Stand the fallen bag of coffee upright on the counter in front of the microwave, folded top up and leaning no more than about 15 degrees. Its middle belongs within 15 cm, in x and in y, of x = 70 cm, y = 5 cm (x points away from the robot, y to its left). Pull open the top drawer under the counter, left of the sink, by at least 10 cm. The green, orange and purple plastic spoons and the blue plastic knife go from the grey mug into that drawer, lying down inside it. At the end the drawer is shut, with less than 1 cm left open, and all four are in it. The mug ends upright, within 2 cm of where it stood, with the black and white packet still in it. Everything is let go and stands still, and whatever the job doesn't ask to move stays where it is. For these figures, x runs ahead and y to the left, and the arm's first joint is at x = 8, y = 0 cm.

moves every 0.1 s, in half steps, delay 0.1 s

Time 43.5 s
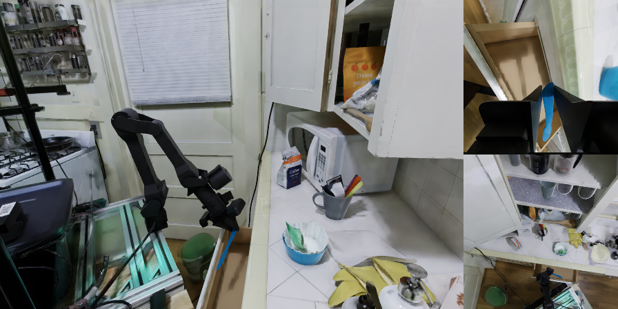C521 R497632409556582488571445457015

R504526498518506497490
R504526496518506497490
R504528496516506499490
R504526496516506497490
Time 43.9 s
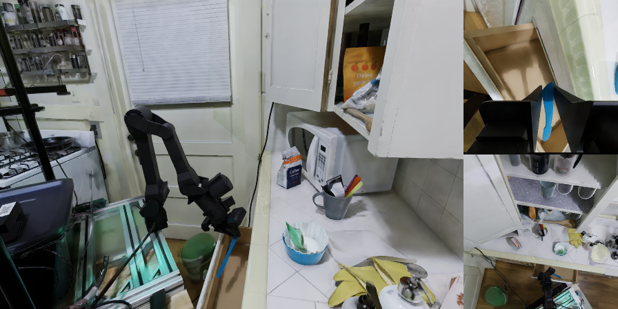C521 R498638408558582496568450446015

R502526496516506499490
R504526496518506497490
R506526498518506497490
R506526496518506497490
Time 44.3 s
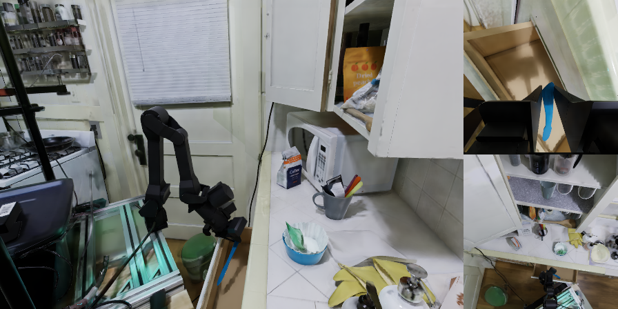C521 R498642408559581502565455439015

R504526496516504499490
R506526496516504497490
R508524496516506497490
R508524496516506497490
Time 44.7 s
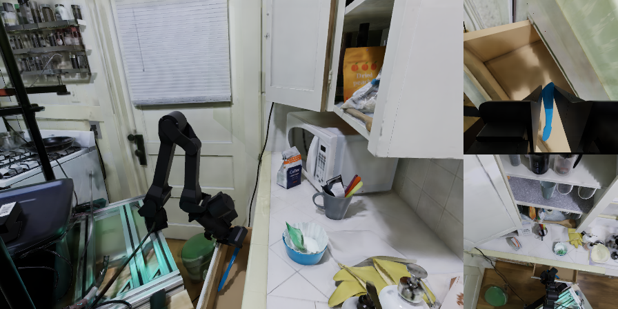C521 R499647407560580509562461432015

R506526496516506497490
R502516498510504498514
R502502500504502500513
R500500500500500502512
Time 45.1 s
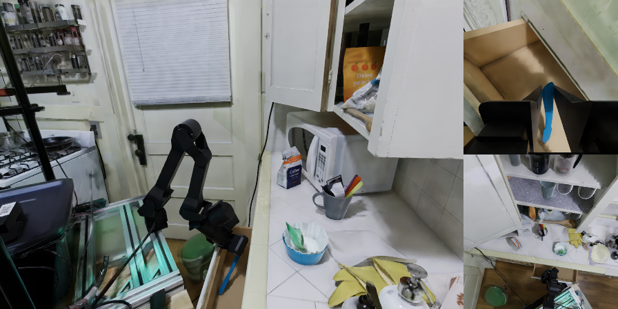C521 R500651407561578514559467426031

hold
hold
hold
hold
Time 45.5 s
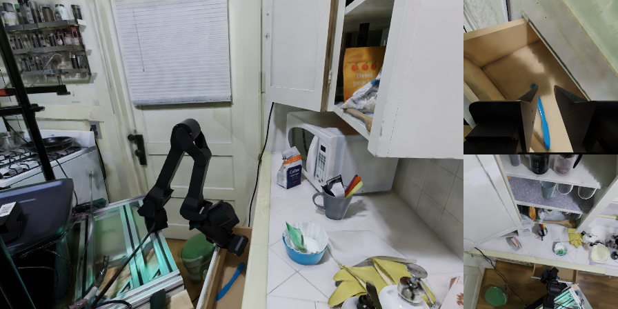C521 R500651407561578514559467426025

R496492506496502506500
R496480510492502510500
R497474512491504514500
R499474512491504514500
